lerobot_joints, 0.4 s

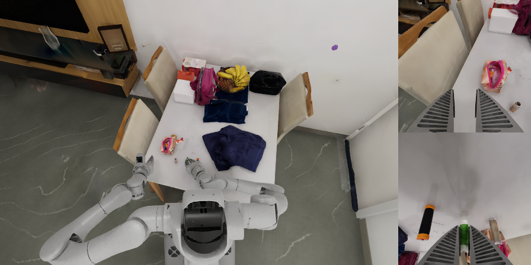R joints -28 -40 -71 -129 -108 28 64, 430 69 47, 66 33 -67, -42 91 3, 16. L joints 125 68 -47 -153 -94 21 53, 400 309 181, 73 5 -68, 7 -100 0, 40. Camera -119 20 1330, 51 -2 -86, -3 -100 1
{"right_j1.pos": -28.1, "right_j2.pos": -39.6, "right_j3.pos": -70.5, "right_j4.pos": -129.0, "right_j5.pos": -108.2, "right_j6.pos": 28.4, "right_j7.pos": 63.6, "right_grip.pos": 13, "left_j1.pos": 124.8, "left_j2.pos": 67.6, "left_j3.pos": -47.2, "left_j4.pos": -153.3, "left_j5.pos": -94.2, "left_j6.pos": 20.5, "left_j7.pos": 52.6, "left_grip.pos": 33}

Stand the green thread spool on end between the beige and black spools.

{"right_j1.pos": -28.2, "right_j2.pos": -38.7, "right_j3.pos": -71.2, "right_j4.pos": -127.9, "right_j5.pos": -109.3, "right_j6.pos": 29.4, "right_j7.pos": 63.6, "right_grip.pos": 10, "left_j1.pos": 124.8, "left_j2.pos": 67.6, "left_j3.pos": -47.2, "left_j4.pos": -153.3, "left_j5.pos": -94.2, "left_j6.pos": 20.5, "left_j7.pos": 52.6, "left_grip.pos": 34}
